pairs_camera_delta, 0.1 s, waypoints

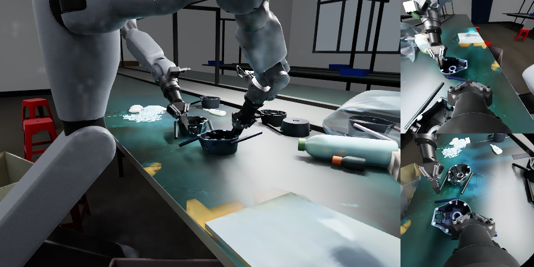R 119 15 1046, -30 69 66, 89 -4 45, 7. L -49 -14 1052, 34 83 -45, -89 13 -43, 0. Camera 343, 0 -96 -28

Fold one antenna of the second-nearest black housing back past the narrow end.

R: position x=+2 y=+0 z=+0 rotation rx=-0.2 ry=+0.1 rz=-0.2 grip=+21 | L: position x=+10 y=-4 z=-22 rotation rx=+8.5 ry=-0.2 rz=-4.7 grip=+13
